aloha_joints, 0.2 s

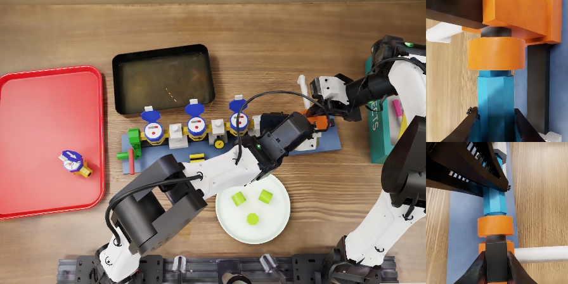R joints -12 117 91 -75 -38 -108, 361 -216 117, -3 64 -77, 100 6 2, 15. L joints -56 117 73 -2 -23 48, 348 -134 80, 69 -29 -67, -71 -9 -69, 24. Camera 24 35 906, 31 0 -95, -1 -100 0
[-0.972, 2.040, 1.270, -0.039, -0.409, 0.834, 0.26, -0.210, 2.044, 1.585, -1.302, -0.659, -1.891, 0.16]

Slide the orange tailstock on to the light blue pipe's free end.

[-0.973, 2.040, 1.269, -0.036, -0.411, 0.833, 0.53, -0.210, 2.044, 1.585, -1.301, -0.659, -1.890, 0.02]
